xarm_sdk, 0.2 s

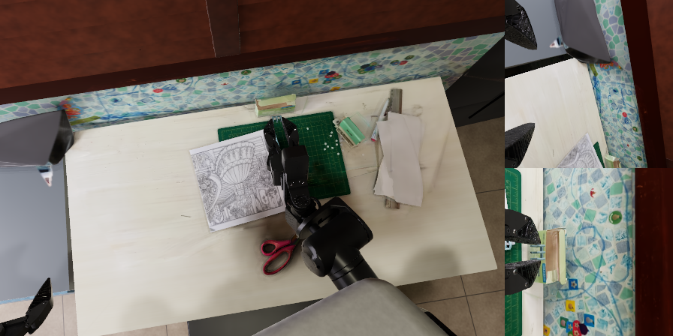R 524 -65 75, 92 0 -39, 0 -100 1, 20. L 264 459 226, 76 -28 -59, -36 -93 -2, 92. Camera 200 48 1022, 23 -4 -97, -16 -99 0
right.set_servo_cartesian([523.9, -64.7, 75.3, 179.3, -66.9, 0.6])
right.set_gripper_position(184)
left.set_servo_cartesian([263.8, 458.5, 226.1, -178.4, -53.8, -22.4])
left.set_gripper_position(850)

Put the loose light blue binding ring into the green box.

right.set_servo_cartesian([526.0, -64.7, 77.2, 179.3, -67.0, 0.6])
right.set_gripper_position(127)
